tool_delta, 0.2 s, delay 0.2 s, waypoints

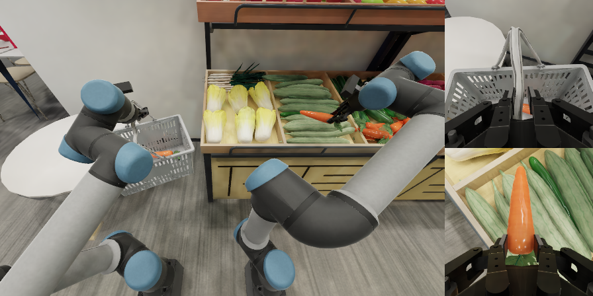R 480 419 588, -15 90 42, 57 -27 78, 34. L -336 399 533, -24 71 66, 92 -4 38, 17. Camera 827, 1 72 69, 100 -2 0

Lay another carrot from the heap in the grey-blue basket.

R616424517507503492466 L500500500501500500483
